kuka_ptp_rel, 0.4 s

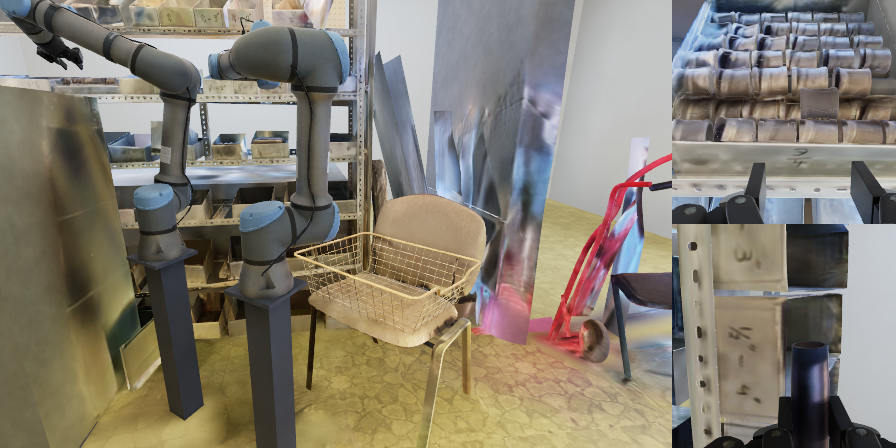R joints -33 -83 -95 -15 70 -89, 519 149 830, 79 58 -21, 14 16 98, 22. L joints 36 -78 -76 -110 28 82, 78 757 826, 69 55 -47, 63 -78 0, 50. Camera -669 -865 647, 82 49 -29, 52 -86 0

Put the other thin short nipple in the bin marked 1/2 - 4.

R: PTP_REL {A1 -0.54, A2 -3.45, A3 2.58, A4 2.92, A5 0.11, A6 0.65}
R: GRIP(0.4)
L: GRIP(49.6)
